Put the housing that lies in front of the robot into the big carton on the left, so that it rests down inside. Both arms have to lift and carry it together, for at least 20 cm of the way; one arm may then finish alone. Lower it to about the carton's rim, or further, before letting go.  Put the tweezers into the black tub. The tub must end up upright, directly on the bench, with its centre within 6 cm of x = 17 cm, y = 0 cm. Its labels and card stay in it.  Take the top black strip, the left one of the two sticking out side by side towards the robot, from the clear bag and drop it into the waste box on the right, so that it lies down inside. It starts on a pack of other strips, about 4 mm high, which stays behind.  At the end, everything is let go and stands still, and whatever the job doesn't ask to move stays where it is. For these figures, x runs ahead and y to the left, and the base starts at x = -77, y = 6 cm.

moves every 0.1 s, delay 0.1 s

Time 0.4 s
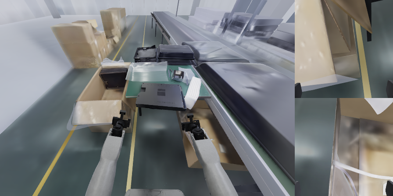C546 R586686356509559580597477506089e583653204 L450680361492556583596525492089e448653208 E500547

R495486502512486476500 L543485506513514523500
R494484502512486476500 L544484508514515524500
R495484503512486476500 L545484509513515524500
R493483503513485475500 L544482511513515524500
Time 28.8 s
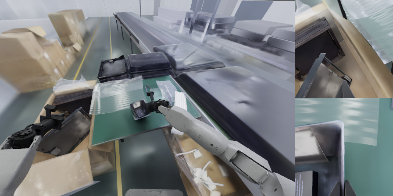C546 R496646368456570557587518545005e603627270 L373627342498546589596526489000e390623188 E500547

R499506498502499500495 L552489524502504494500e512517526
R500513499e507493505 L551490524501503494500
R499519497e508492505 L551489524501504493500
R503512501 L550487525502504493500
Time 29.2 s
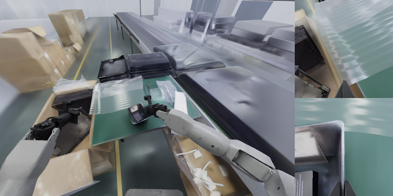C546 R493650364454569556586518549005e606625271 L394625350507546589597517483000e394629197 E500547

R505504506 L550488524502504493500
R503502504501501499526 L551489524501504494500e508509530
R502503501500500499526e505492506 L552488524501504494500e507507531
R501503500500500499520e506491507 L546488522501504494500
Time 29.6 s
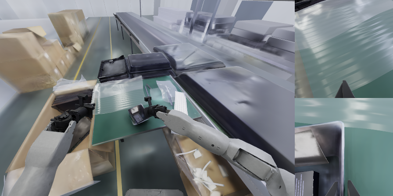C546 R494652365454569556586518548018e607624272 L415624359517545588597507477000e399634208 E500547

R504502502 L538487520502502495500
R505497503 L525491515501501496500
R503497500 L519495509e496497512
R501489498 L507497505e486491504
